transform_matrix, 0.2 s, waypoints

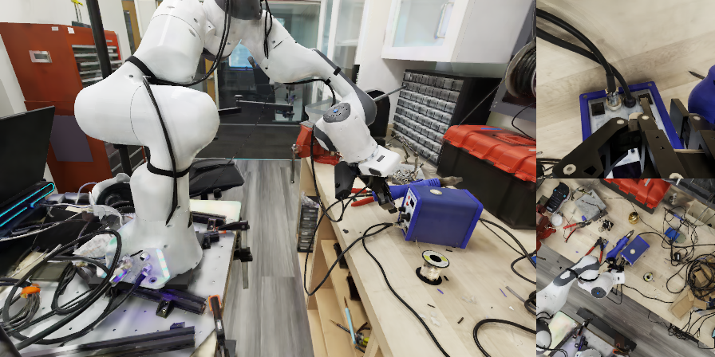R 588 165 68, 60 8 -80, 19 95 24, 26. Camera 209 -479 465, 2 90 -44, 100 -1 3
matrix: -0.777 0.194 0.598 0.588 0.295 0.952 0.076 0.165 -0.555 0.236 -0.798 0.068; gripper: 0.026

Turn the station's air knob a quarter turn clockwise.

matrix: -0.766 0.223 0.603 0.600 0.310 0.950 0.043 0.156 -0.563 0.220 -0.797 0.068
